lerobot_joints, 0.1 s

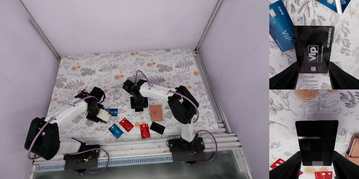R joints 47 111 80 -59 0 45, 244 -46 47, -1 0 -100, 1 -100 0, 53. L joints -26 81 47 -55 -1 87, 198 210 49, 2 -1 -100, -93 38 -2, 53. Camera -119 -12 912, 50 -1 -87, -7 -100 -2
{"right_j1.pos": 46.9, "right_j2.pos": 111.2, "right_j3.pos": 79.9, "right_j4.pos": -58.7, "right_j5.pos": -0.5, "right_j6.pos": 45.2, "right_grip.pos": 56, "left_j1.pos": -25.9, "left_j2.pos": 80.9, "left_j3.pos": 47.0, "left_j4.pos": -55.0, "left_j5.pos": -0.6, "left_j6.pos": 86.7, "left_grip.pos": 56}

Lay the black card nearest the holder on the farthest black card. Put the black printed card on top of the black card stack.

{"right_j1.pos": 48.4, "right_j2.pos": 93.6, "right_j3.pos": 66.1, "right_j4.pos": -62.9, "right_j5.pos": 0.2, "right_j6.pos": 24.4, "right_grip.pos": 41, "left_j1.pos": -36.7, "left_j2.pos": 82.3, "left_j3.pos": 56.1, "left_j4.pos": -64.0, "left_j5.pos": -0.6, "left_j6.pos": 76.3, "left_grip.pos": 41}
